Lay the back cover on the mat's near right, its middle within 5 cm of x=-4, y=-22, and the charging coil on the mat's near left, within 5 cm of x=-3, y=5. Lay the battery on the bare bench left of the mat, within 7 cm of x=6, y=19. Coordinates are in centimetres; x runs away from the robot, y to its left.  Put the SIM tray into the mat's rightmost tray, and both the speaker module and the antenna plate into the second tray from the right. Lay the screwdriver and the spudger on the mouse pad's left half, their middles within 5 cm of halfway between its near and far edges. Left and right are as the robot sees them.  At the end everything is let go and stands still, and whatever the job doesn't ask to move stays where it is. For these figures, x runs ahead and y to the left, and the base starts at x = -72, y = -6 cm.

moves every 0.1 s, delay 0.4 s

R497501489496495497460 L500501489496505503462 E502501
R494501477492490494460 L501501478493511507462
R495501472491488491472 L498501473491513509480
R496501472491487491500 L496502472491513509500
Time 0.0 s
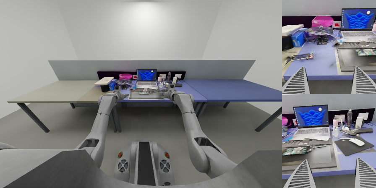C531 R566613440501542591600501498119e554594283 L448616438499543590600501501119e436594281 E500530

R497500472491487492500 L496501473491512509500
R499498473491488491500 L496500473491512509500
R498498473491488491500 L496499473491513509500
R498497473491488491500 L495498474491513510500
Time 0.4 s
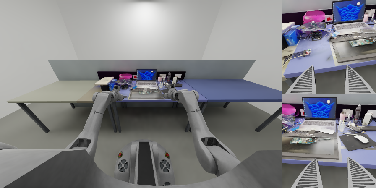C531 R563614431493551586599494512074e562595283 L449617430508552585599508486079e427591281 E500530

R499497473491488491500 L494498474491513510500
R506497472490489489500e583447517 L493497475492512509500
R508497468488488487500e575440518 L492497475492512509500
R512496465488487486500e566436517 L495498474491512510500
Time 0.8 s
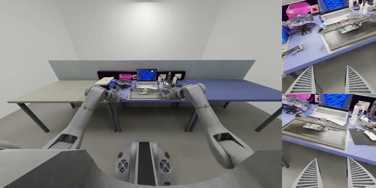C531 R559615420483563576594487532074e578591285 L450618418517564575593516466080e413583282 E500530

R517492469489487487500e553438515 L492496476492512510500e470444508
R519485481493489489500 L484491480493511511500
R505487482494489491500 L491492478493512509500
R499490478493488492500 L494492478493512509500
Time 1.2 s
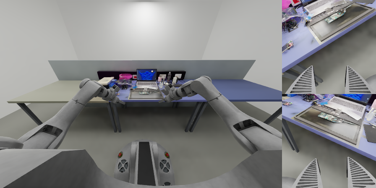C531 R552618407477574563585484551074e599579290 L452620406523575562582519446080e400568285 E500530

R498488479493488492500 L495492479493513509500
R499487481494488492500 L495490481493513509500
R497486482494488492500 L494488483494512509500
R496487481493488492500e501460515 L497487483495513508500
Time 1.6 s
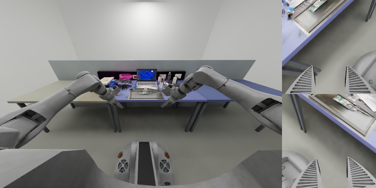C531 R555618395478586547571481567074e613559295 L449621395522586547569521430080e392549288 E500530

R495486482494488492500 L498488482494513508500
R493485484495487493500 L498490481494513508500
R491490479493487492500 L499489482494513508500e505466510
R491492478492487492500e490464515 L500491481493514508500e507466511
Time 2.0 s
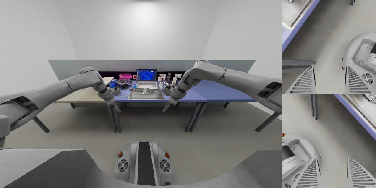C531 R554619383482593531556485581074e616545300 L449622383518593531552517416080e391535292 E500530

R491492481493488493500e490465514 L500486486495512507500
R491487489496490495500 L500488491497510506500
R493491491497491496500 L501494489496509505500
R496495495498495497500 L502496495498506502500e506482505
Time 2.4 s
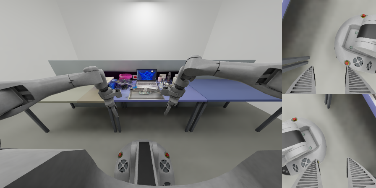C531 R552619372489598516540490591074e614534305 L448623371512598515534511406080e392525296 E500530

R496496496499496498500 L502497497499504502500e505480504
R498498494498496498500e494480504 L500493499499504503500
R498499493498495497500e494478504 L501494497499505502500
R495493501500496498500 L501497496498504502500
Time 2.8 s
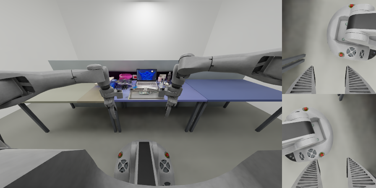C531 R550617365494600507527495596074e610524309 L448621365506600506521505402080e395517299 E500530

R496496497499496498500 L500499495498504502500e506485504
R498499493498496498500 L500499495498504502500e507482504
R497498495498496498500e493484503 L501493500500504502500
R498498497e494483502 L502495501
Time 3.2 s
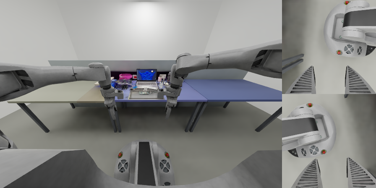C531 R550617362497600503522498598074e608519310 L448620363503600503515503401080e397512300 E500530

R497495504
R499497504 Le503493501
Le502493501
L501497503
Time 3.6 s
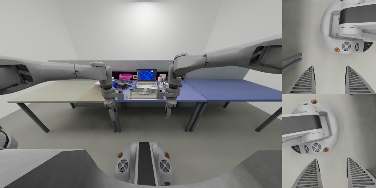C531 R549617359500600499518501598074e606516311 L447620360500600501511501401080e398508302 E500530

hold
hold
hold
B505500500
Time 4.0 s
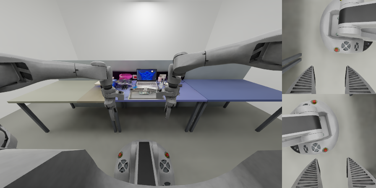C531 R549616360500600500517500599074e606513312 L448620360500600501510501401080e399506302 E500530

B510499500
B515499500
B519499500
B521498500
B521498500
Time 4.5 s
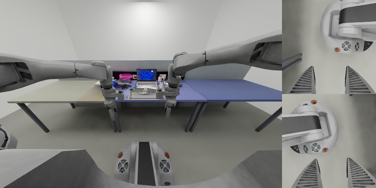C531 R549616360500600500517500599074e606513312 L448620361500600501510501400080e399506302 E500530

B521498500
B521498500
B522498500
B522497500
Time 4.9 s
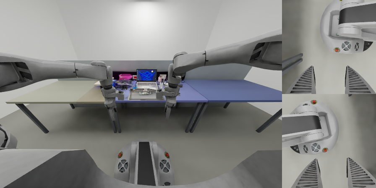C531 R549611360500600500517500598074e605508312 L448615362500600501509501400080e399501303 E500530

B522497500
B522497500
B522497500
B522498500
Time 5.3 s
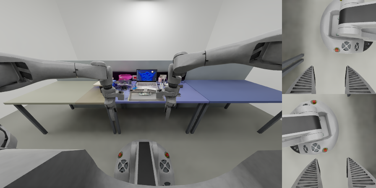C531 R549614362500600500518500598074e605511313 L448617364500600501509501400080e399503306 E500530

B522498500
B522498500
B522498500
B522497500
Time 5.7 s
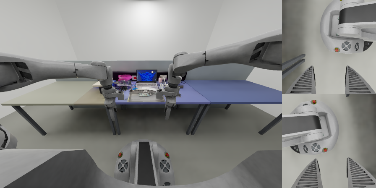C530 R552617360500600500518500598074e608514311 L451621361500600501509501400080e402507303 E500530

B522497500
B522497500
B522497500
B522498500
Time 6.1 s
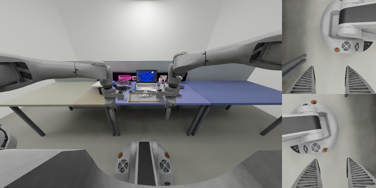C531 R548612362500600500518500598074e604509313 L447616364500600501509501400080e398502306 E500530

B521498500
B521498500
B521497500
B522497500
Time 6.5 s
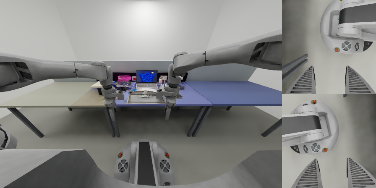C531 R549615363500600500518500598074e605512314 L448619364500600501509501400080e399505306 E500530

B522497500
B522497500
B522498500
B522498500
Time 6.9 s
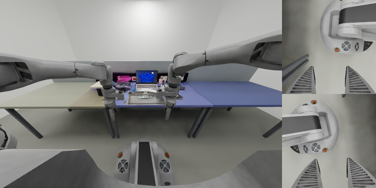C530 R548613362500600500518500598074e605510313 L447617364500600501509501400080e398503306 E500530

B522498500
B522498500
B522497500
B522497500
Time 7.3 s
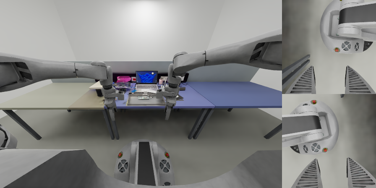C530 R544611361500600500518500598074e601508312 L443614363500600501509501400080e394501305 E500530

B522497500
B522497500
B522498501
B522498500
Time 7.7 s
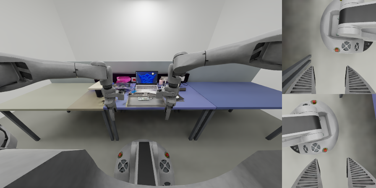C531 R550616362500600500517500598074e606513314 L449619363500600501509501400080e400505305 E500530

B522498500
B522498500
B522497500
B522497500
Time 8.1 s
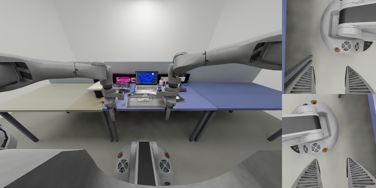C531 R549616358500600500519500598074e605513309 L448619361500600501508501400080e399505303 E500530

B522497500
B522497500
B521498500
B521498500
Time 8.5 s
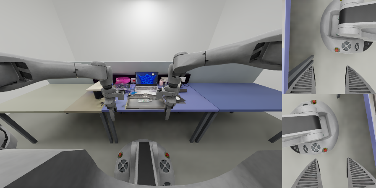C530 R551614363500600500516500599074e608511315 L450618363500600501510501401080e402504304 E500530

B521498500
B522497500
B522497500
B522497500
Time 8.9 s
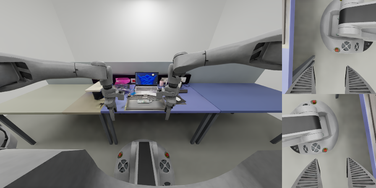C531 R550614361500600500518500598074e606511312 L449618362500600501509501400080e400504305 E500530

B522497500
B522498500
B522498500
B522498500
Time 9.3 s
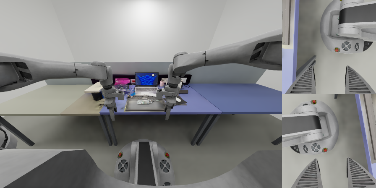C531 R551614362500600500517500599074e608511314 L450618363500600501510501401080e401504304 E500530

B522497500
B522497500
B522497500
B522497500
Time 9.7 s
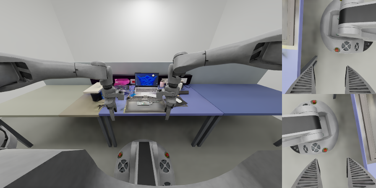C530 R553616362500600500518500598074e609513313 L452620364500600501509501400080e403506306 E500530

B522498500
B522498500
B522498500
B522498500
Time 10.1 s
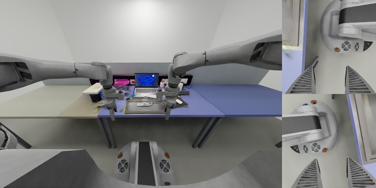C531 R550614360500600500518500598074e606511311 L449617362500600501509501400080e400504305 E500530

B522497500
B522497500
B522497500
B521497500
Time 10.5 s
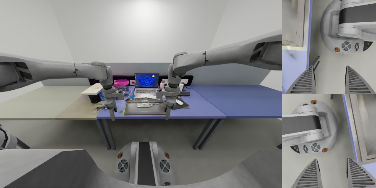C530 R548614359500600500516500599074e605511311 L447617359500600501510501401080e398503300 E500530

B521498500
B521498500
B522498501
B522498500
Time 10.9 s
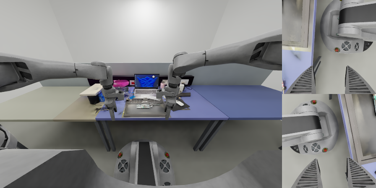C530 R550614363500600500518500598074e606510315 L449617364500600501509501400080e400503306 E500530

B522497500
B522497500
B522497500
B522497500
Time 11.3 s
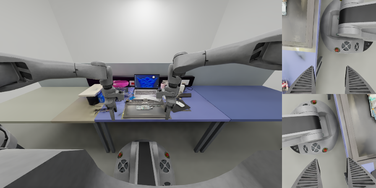C530 R549615362500600500517500599074e606512314 L448618363500600501510501401080e400504304 E500530

B522498500
B522498500
B522498500
B522497500
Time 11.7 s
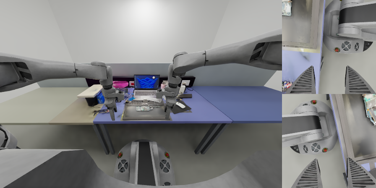C531 R548615360500600500518500598074e604511311 L447618362500600501509501400080e398504304 E500530

B522497500
B522497500
B522497500
B522498500
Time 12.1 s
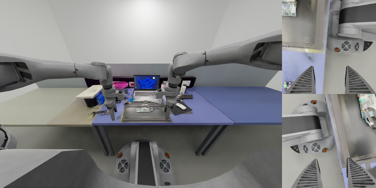C530 R548612361500600500518500598074e604509312 L447615364500600501508501400080e398501306 E500530

B522498500
B522498500
B522498500
B521497501
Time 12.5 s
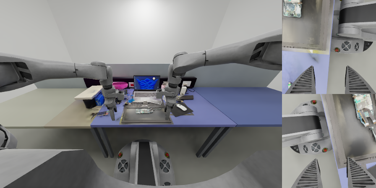C531 R549615361500600500518500598074e605512312 L448618363500600501508501400080e399504306 E500530

B521497501
B521497500
B522497500
B522498500
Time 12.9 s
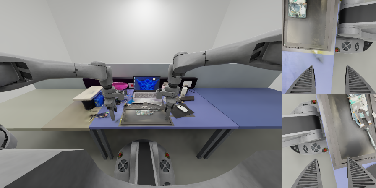C531 R544615362500600500517500599074e601512313 L443618362500600501510501400080e395504304 E500530

B522498500
B522498500
B522498500
B522497500
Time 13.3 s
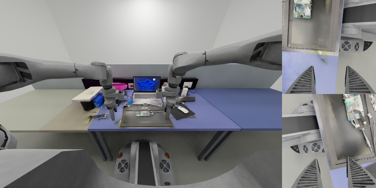C531 R545616360500600500518500598074e601513311 L444620362500600501509501400080e395506304 E500530

B522497500
B522497500
B522497500
B522498500
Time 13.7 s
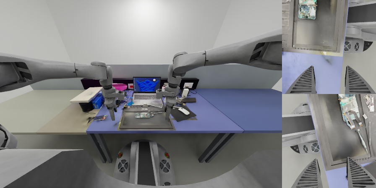C530 R548608361500600500517500599074e605505312 L447611361500600501510501400080e399497303 E500530

B522498500
B522498500
B522497500
B522497500
